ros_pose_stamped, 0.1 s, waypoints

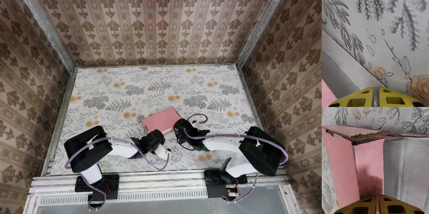R 254 -88 47, 64 28 -72, -66 -29 -69, 0. L 200 -7 12, 45 -48 -75, -53 53 -66, 0. Camera -146 25 935, 52 -3 -86, -5 -100 1
right_pose: {position: {x: 0.2543, y: -0.0882, z: 0.0475}, orientation: {x: -0.777, y: 0.506, z: -0.206, w: 0.313}}
right_gripper: {position: 0.0000}
left_pose: {position: {x: 0.2001, y: -0.0066, z: 0.0125}, orientation: {x: -0.357, y: 0.864, z: -0.331, w: 0.125}}
left_gripper: {position: 0.0000}

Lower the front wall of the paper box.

right_pose: {position: {x: 0.2605, y: -0.0830, z: 0.0668}, orientation: {x: -0.781, y: 0.492, z: -0.206, w: 0.326}}
left_pose: {position: {x: 0.1880, y: 0.0111, z: -0.0074}, orientation: {x: -0.357, y: 0.883, z: -0.283, w: 0.115}}
